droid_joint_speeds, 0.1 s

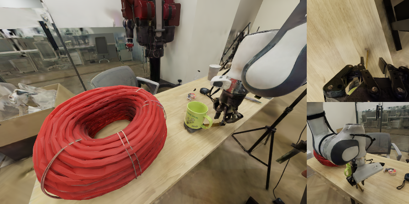R joints -9 28 0 -146 -2 175 -72, 427 -64 51, 0 0 -100, -91 42 0, 37. Camera 303 370 408, 70 -42 -58, -53 -85 -4

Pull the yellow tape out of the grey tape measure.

[0.00, 0.05, 0.00, 0.02, 0.01, 0.03, 0.00, 0.57]
